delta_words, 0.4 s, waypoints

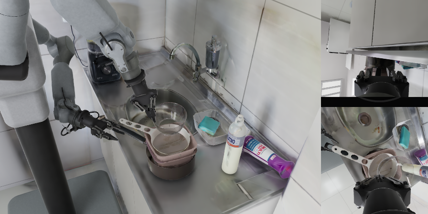R -22 626 770, 32 95 -2, 95 -32 0, 4. L -172 792 874, 87 10 -49, 48 9 87, 47. Camera 838, 0 59 80, 100 0 0

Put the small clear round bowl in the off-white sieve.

R right 2 down 4 near 6 cw 1 close 4 L right 0 tipright 1 open 1
